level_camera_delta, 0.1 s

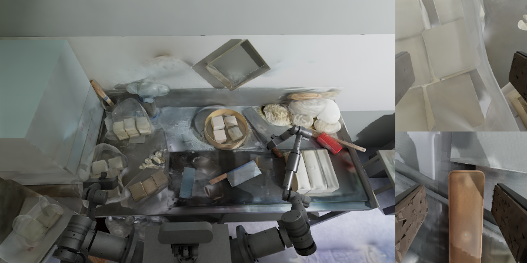R 515 1353 724, -12 98 17, 85 1 52, 52. L -489 1252 453, -4 84 54, 100 1 5, 78. Camera 1400, 1 85 52, 100 -1 0

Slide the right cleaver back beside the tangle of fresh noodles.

R500420502501501499499 L500500500500500500500
